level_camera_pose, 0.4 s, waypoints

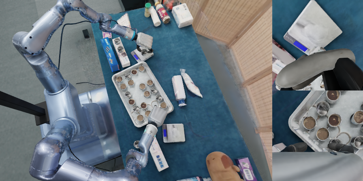R 89 978 162, -27 96 11, 38 0 93, 47, tips -12 95 118, -25 136 141, -31 77 83, -45 60 77, -63 68 61. L 49 983 587, -5 97 -25, 98 0 -19, 39, tips 13 93 119, 28 129 139, 32 74 89, 50 64 80, 65 80 68. Camera 1062, 0 95 31, 100 0 0
R522744290473596511538500593047t500500500i500500500m500500500r500500500l500500500 L512746397495597475598500481039t500500500i500500500m500500500r500500500l500500500

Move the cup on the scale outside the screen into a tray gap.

R506743260482598508542500591070t499495505i501507501 L514746370491597475594500467022
